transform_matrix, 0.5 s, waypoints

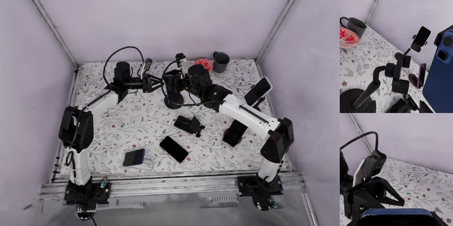R 426 -2 299, 72 59 -35, 54 -80 -25, 71. L 451 47 217, 12 -98 -16, -81 -19 56, 51. Camera -107 32 971, 46 -3 -89, -4 -100 1
right matrix: 0.432 0.539 0.723 0.426 0.008 -0.804 0.595 -0.002 0.902 -0.251 -0.351 0.299; gripper: 0.071
left matrix: 0.581 -0.805 0.121 0.451 -0.061 -0.191 -0.980 0.047 0.812 0.562 -0.160 0.217; gripper: 0.051

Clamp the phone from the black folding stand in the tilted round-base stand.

right matrix: 0.432 0.539 0.723 0.425 0.008 -0.804 0.595 -0.004 0.902 -0.251 -0.352 0.301; gripper: 0.030
left matrix: 0.586 -0.802 0.119 0.450 -0.068 -0.194 -0.979 0.021 0.808 0.565 -0.168 0.213; gripper: 0.050
